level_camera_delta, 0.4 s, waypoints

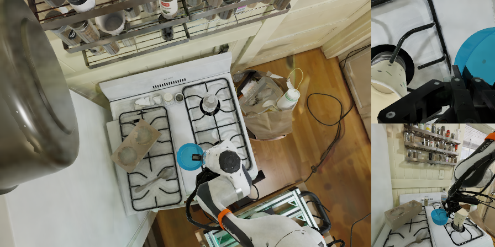R 79 1106 -25, -16 99 0, -98 -16 9, 4. Camera 1232, 0 99 11, 100 0 0

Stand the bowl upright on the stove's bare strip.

R510510423503513509496
